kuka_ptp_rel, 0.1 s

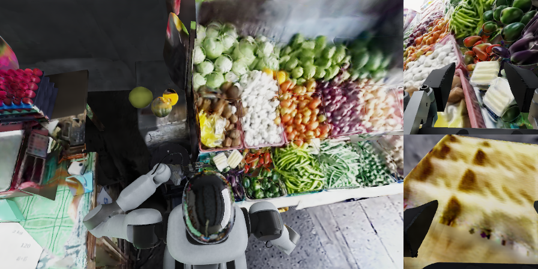R joints -71 61 -8 26 -146 -19 -6, 140 -512 165, 48 -20 -85, -12 95 -29, 98. L joints 45 -39 17 -118 16 -19 33, 336 -50 715, 15 -91 -40, -56 25 -79, 56. Camera -94 26 1868, 50 -3 -86, -6 -100 1

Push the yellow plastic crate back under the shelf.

R: PTP_REL {A1 0.68, A2 0.15, A3 0.01, A4 -0.61, A5 -0.08, A6 -0.18, A7 0.40}
R: GRIP(97.9)
L: GRIP(57.2)
